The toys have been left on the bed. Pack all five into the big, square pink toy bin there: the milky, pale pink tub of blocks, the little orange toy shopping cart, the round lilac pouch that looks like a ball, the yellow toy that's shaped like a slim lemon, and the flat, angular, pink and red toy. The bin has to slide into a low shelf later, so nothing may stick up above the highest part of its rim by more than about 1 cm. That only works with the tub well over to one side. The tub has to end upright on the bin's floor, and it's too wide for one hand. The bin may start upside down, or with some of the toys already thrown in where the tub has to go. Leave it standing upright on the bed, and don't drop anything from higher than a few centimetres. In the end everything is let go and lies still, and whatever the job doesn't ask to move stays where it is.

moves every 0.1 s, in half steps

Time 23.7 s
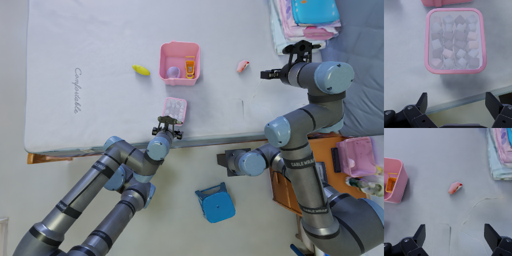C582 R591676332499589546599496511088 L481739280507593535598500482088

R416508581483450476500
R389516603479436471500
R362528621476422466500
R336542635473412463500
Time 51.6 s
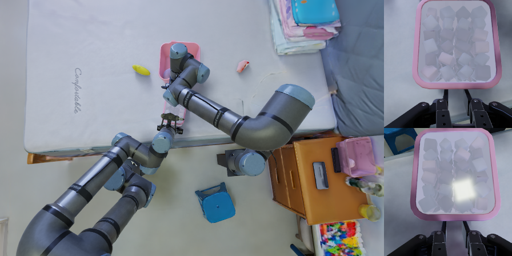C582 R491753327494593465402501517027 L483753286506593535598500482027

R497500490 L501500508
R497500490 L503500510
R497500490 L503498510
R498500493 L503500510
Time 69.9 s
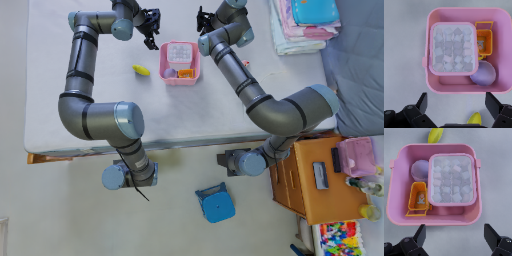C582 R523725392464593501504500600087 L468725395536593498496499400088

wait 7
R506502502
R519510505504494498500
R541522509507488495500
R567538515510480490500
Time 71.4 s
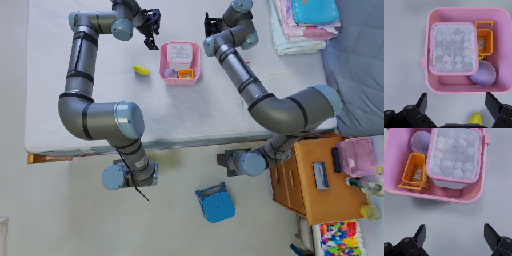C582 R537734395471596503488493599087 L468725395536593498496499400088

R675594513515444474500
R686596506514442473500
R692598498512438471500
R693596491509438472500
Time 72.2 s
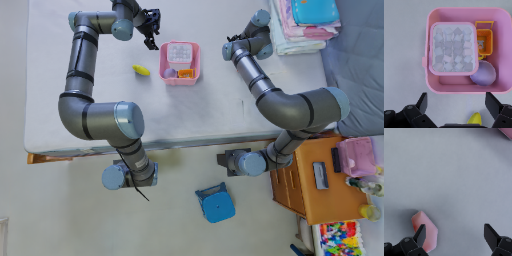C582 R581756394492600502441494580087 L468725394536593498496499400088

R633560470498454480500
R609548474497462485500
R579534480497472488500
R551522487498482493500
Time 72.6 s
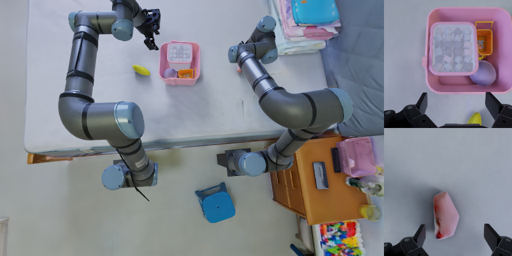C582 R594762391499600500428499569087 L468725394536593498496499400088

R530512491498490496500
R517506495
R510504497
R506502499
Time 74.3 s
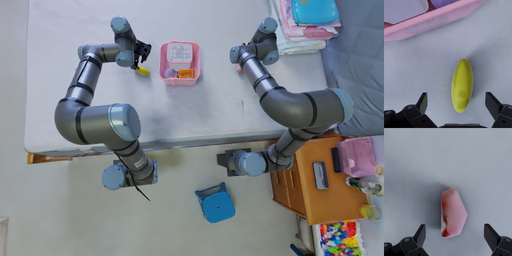C582 R597764390500600499426500567087 L436758382503600500462501407088

L466526478500510510500
L483510489501504506500
L492504494
L495500496
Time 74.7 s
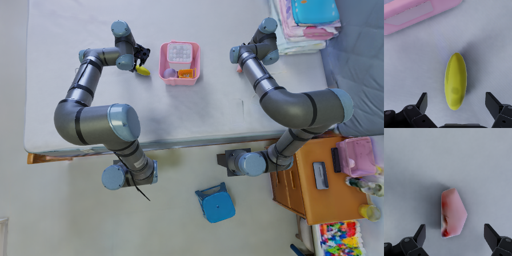C582 R597764390500600499426500567087 L433760381500600500460500409088

L497500498
hold
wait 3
R499510502 L500510500
R497522500500502500500 L500522500
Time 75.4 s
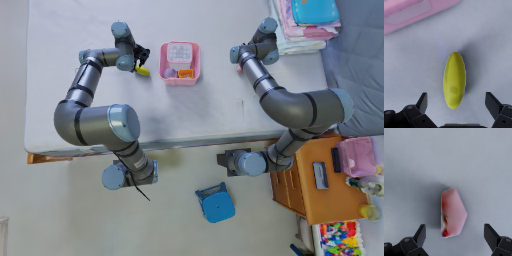C582 R597764390500600500426500567087 L433760380500600500460500409088

R497532500 L501534498
R497544498 L501546498498498499500
R497544498 L501548498
R498546496500502500500 L501550498
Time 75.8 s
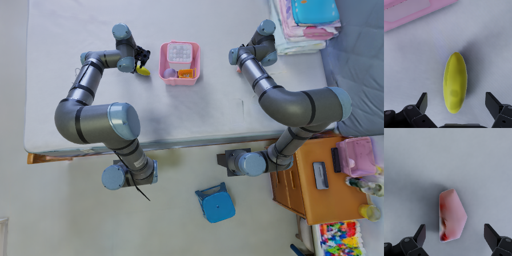C582 R597768390500600500426500567087 L433764380500600500460500408088

R498546496 L501552498
R498548496 L501552498
R500550497 L501554498
R500546497 L501550498
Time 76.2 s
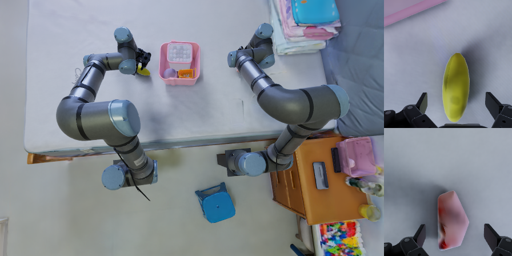C582 R597773390500600500426500568087 L433770380500600500460500408088

R500542497 L501544498
R500536497 L501540498
R500530497 L501532498
R500524497 L501526498
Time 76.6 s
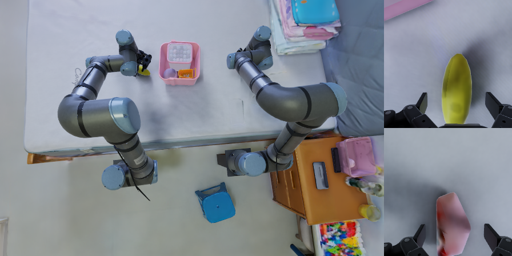C582 R596777390500600500426500568087 L433774380500600500460500408088

R500518497500502500460 L501518498500498500460
R501512498500502500460 L501512498500498500460
R501508498498502499460 L501510498500498500460
R501506498 L500508500
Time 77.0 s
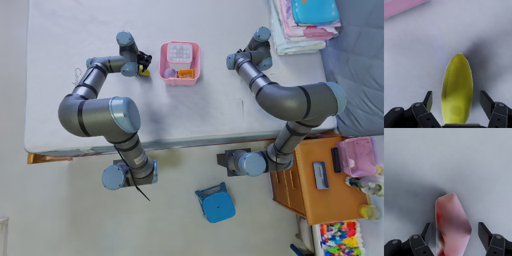C582 R596778390500600500427500568066 L433775380500600500461500408068

R501506498498500499460 L500506500498500499460
R501504498498500499460 L500506500498500499460
R501504498500500500460 L500504500498500499460
R501504498500500500460 L500502500500500500460
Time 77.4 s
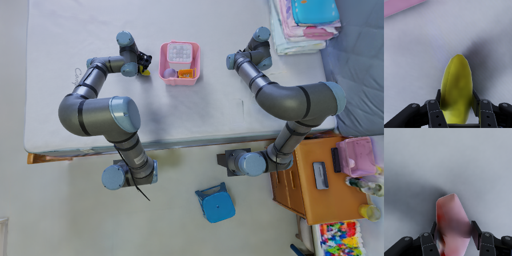C582 R596778390500600500427500568054 L433776380500600500461500408046

R501504498499500502460 L500500500500500500460
L500500500500500500460
L500500500500500500460
hold
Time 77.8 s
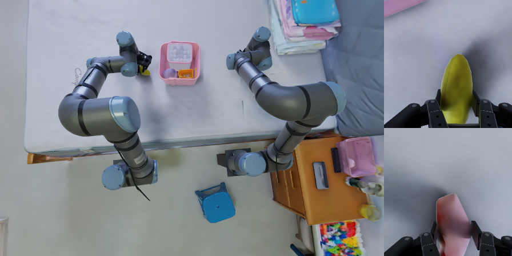C582 R596778390500600500427500568054 L433776380500600500461500408046

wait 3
R500490497 L500488500
R500478497 L500476500
R500434497 L500442500
R500392500 L500408500
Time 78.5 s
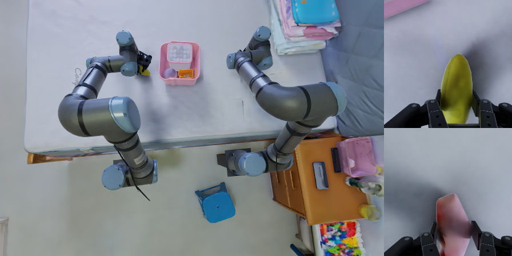C582 R597776389500600499427501568054 L433774380500600499461499408046

R500352503 L500378503
R500332503 L499364502
R500320500 L499356502
R500358500 L499386502
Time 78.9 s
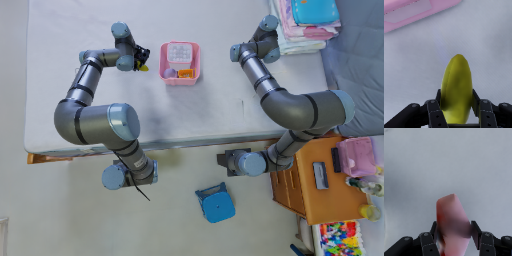C582 R596758390500600499427501568054 L433760380500600499461500408046

R501356498 L499384502
R501396498 L500416500
R500426500 L500438500
R500454500 L502460501
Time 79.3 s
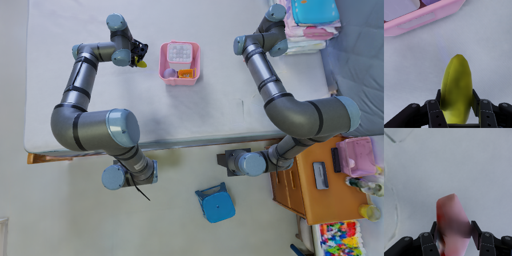C582 R597745389500600499427501568054 L433750380500600499461500408046

R500474500 L500476503
R500484500 L500484503
R500490500 L500488503
R500494500 L500490500
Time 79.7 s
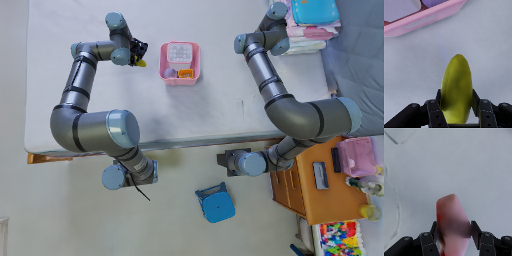C582 R596743389500600499427500568054 L433748380500600500461500408046

L500494500
hold
hold
hold
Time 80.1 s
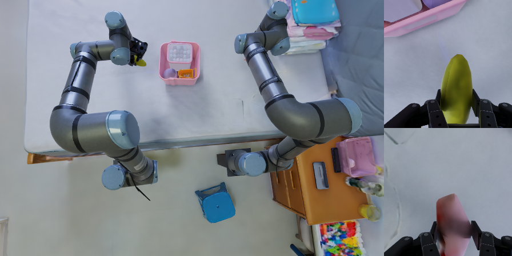C582 R596742389500600500427500568054 L433747380500600500461500408046

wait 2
L531496496
L604478485500502500490
L698456462500504500490
L778432433
L738440440
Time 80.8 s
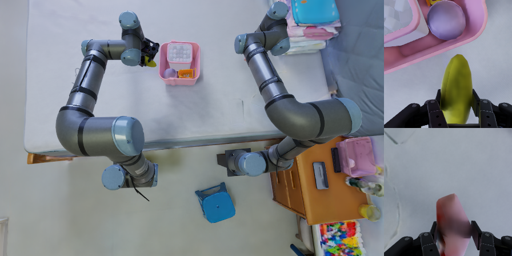C582 R597742389500600500427500568054 L452743377500600500460500408046

L744438422500504500490
L699448427
L643462444
L591474462
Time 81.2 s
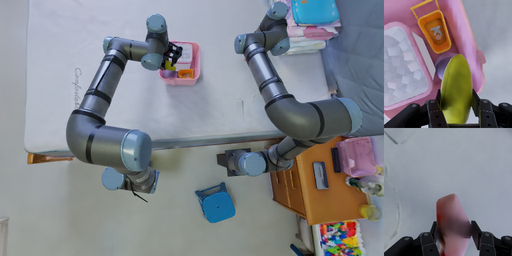C582 R597742389500600500427500568054 L477737368500600500459500409046

L550484478
L524490489
L511494496
hold
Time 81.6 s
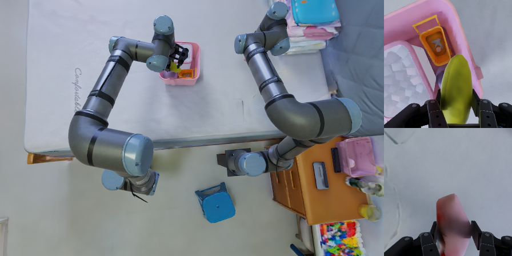C582 R597742389500600500427500568054 L483735366500600500459500409046

L495500503
L491502505
L491504505
L491504505
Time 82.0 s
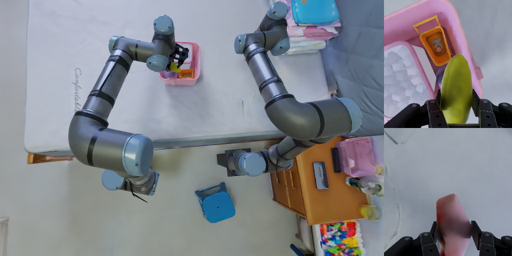C582 R597742389500600499427500568054 L482735366500600500459500409046

L492504504
L496504502
hold
L501504498
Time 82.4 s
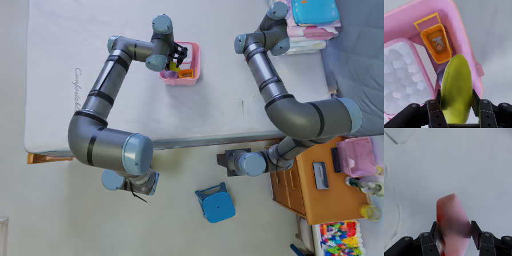C582 R597742389500600499427500568054 L481735367500600500459501409046

L502504497
L502502497
hold
hold
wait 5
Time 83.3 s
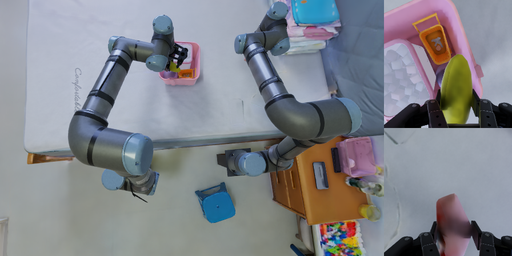C582 R597742389500600499427500568054 L482735366500600500459500409046

hold
L500512500
L500524500
L500536500
L500544500
L501548498
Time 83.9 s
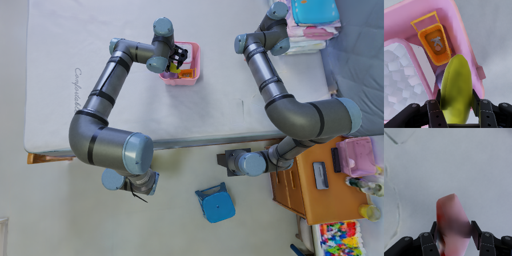C582 R597742389500600500427500568054 L482738366500600500459500409046

L501544498
L501546498
L501546498
L500550500
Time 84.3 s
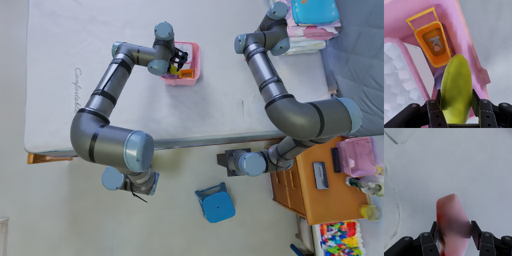C582 R597742389500600500427500568054 L482744366500600500459500409046

L500550500
L500552500
L498546499
L498540499
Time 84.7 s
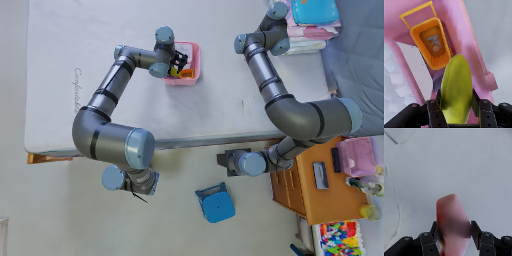C582 R597742389500600500427500568054 L482749366500600500459500409046

L500536500
L500528500
L500524500
L500516500500502500514
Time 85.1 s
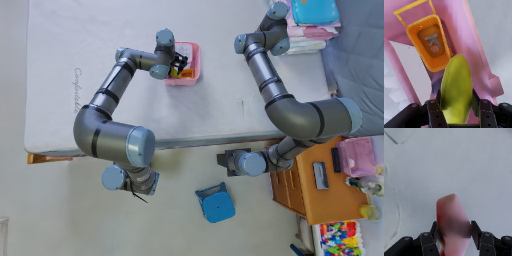C582 R597742389500600500427500568054 L482753366500600500459500409046

L500512500500502500509
L500508500500502500509
L500504500500500500509
L500504500500500500507
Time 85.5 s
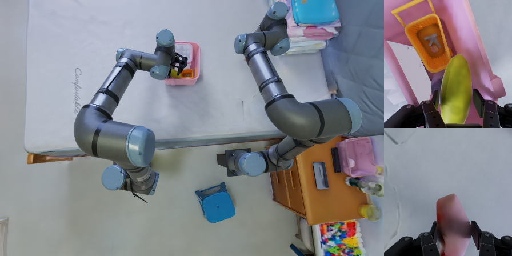C582 R597742389500600500427500568054 L482754366500600500458500409055

hold
hold
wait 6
L500484500
L500468500
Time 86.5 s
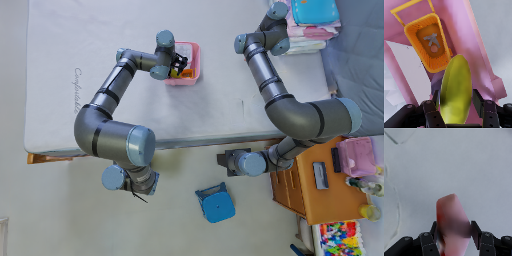C582 R597742389500600500427500568054 L482754366500600500458500409055

L496438499500500500504
L492408501
L479384501500500500519
L467368500500500500519
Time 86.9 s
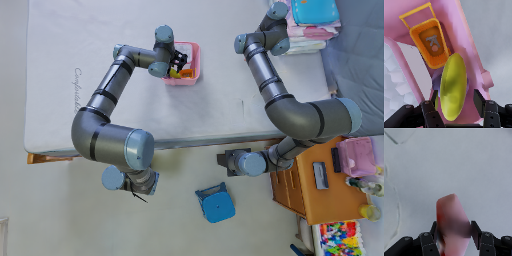C582 R597742389500600500427500568054 L481745366500600499458500409058

L457358499500500500530
L450352499502500501529
L460384499502500501517
L470418499502500501514
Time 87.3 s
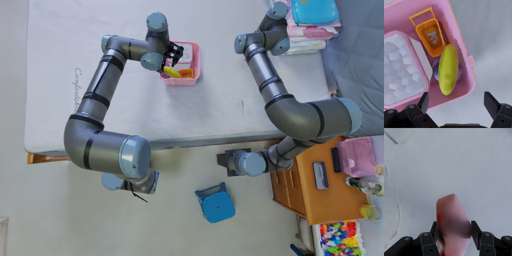C582 R597742389500600500427500568054 L476730365500600499458499409086

L483450499
L490472500
L494484501
L496490502
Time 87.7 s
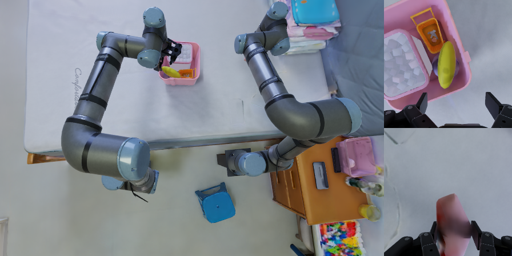C582 R597742389500600500427500568054 L474725365500600500458499409088

L499496502
hold
hold
hold
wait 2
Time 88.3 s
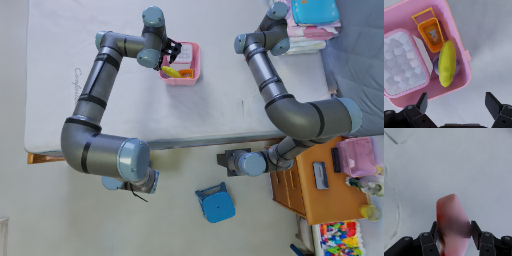C582 R597742389500600500427500568054 L474725366500600500458500409088

hold
L501504498
L501504498
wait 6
L470492509
L393478533
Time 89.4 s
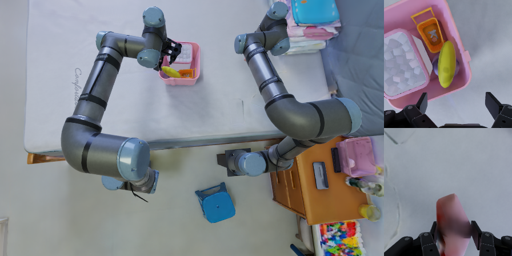C582 R597742389500600500427500568054 L473725366499600500458499409088

L287458554
L301458553
L226442552
L285454535
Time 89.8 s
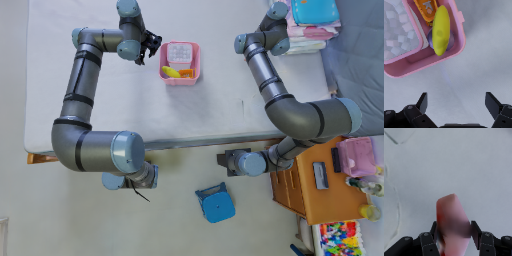C582 R597742389500600500427500568054 L449721372500600499458499409088

L232444524
L294456514
L271452501
L301458494
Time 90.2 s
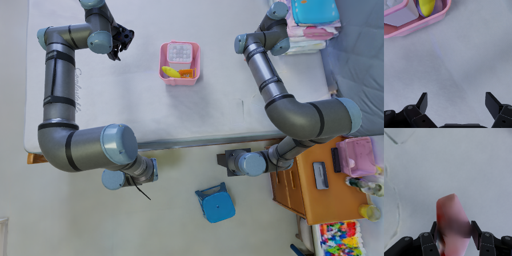C582 R597742389500600500427500568054 L422716374500600499458499409088

L351466492
L401476494
L445484495
L471488498
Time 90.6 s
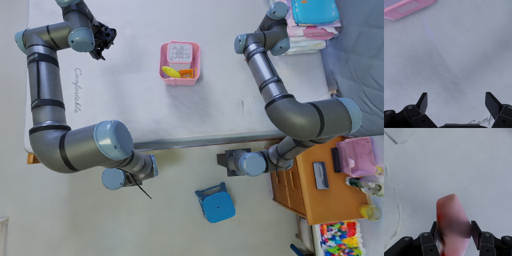C582 R597742389500600500427500568054 L407713373500600499458499409088

L487492500
L499494502
L506498502
L512500501
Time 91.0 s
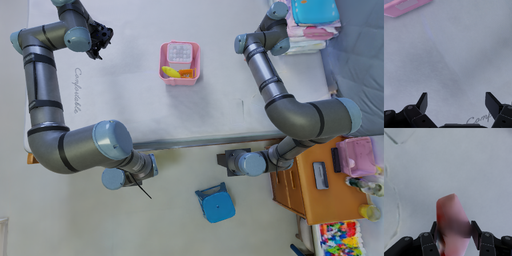C582 R597742389500600500427500568054 L405712373500600500458500409088

L512502501
L512502501
L507502501
L504502501
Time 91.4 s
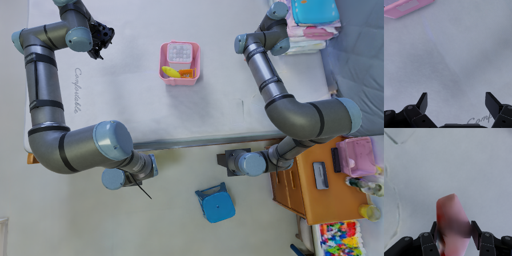C582 R597742389500600500427500568054 L406712373500600500458500409088

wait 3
L496502499
L496502499
L496502499
hold
hold
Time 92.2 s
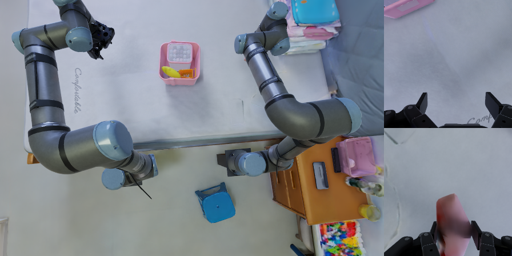C582 R597742389500600500427500568054 L406712373500600500458500409088

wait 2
R497500500
R484498500500504500490
R466498501500508500490
R445496502500514500490
R423496501501522498490
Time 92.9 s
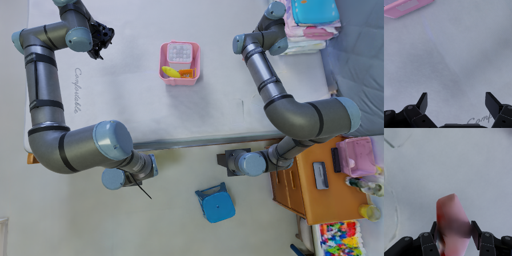C582 R593742390500600499429500570054 L406713373500600500458500409088

R400494498501528498490
R378492496500534500490
R362492491500538500490
R346492486500542500490
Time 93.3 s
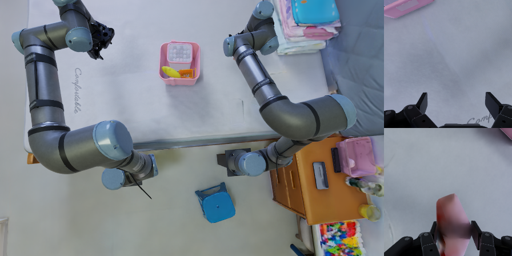C582 R579741389500600500439500579054 L406713373500600500458500409088

R334492479500546500490
R323492473500548500490
R318492464500550500490
R315490457500552500490
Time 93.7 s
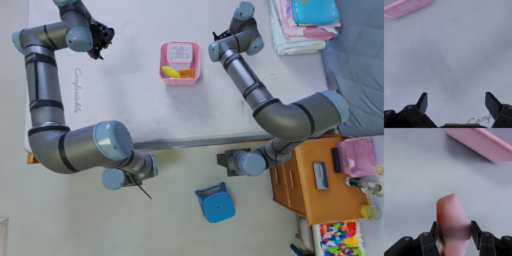C582 R559740386500600500456500590054 L406713373500600500458500409088

R313490450500552500490
R318490444500552500490
R323490437500552500490
R331492434500550500490
